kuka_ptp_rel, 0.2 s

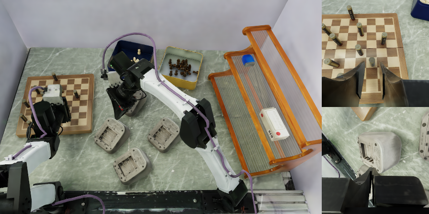R joints 44 138 135 -68 -29 7, 299 109 122, -13 54 -83, 64 -60 -49, 0. L joints 3 71 20 30 1 1, 351 322 99, 94 4 -34, 4 -100 0, 28. Camera -171 -6 968, 51 -5 -86, -2 -100 5

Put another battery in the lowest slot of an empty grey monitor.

R: PTP_REL {A1 0.00, A2 0.00, A3 0.00, A4 -0.13, A5 0.00, A6 0.00}
L: PTP_REL {A1 0.04, A2 4.27, A3 -0.48, A4 4.34, A5 0.08, A6 0.09}
L: GRIP(28.7)
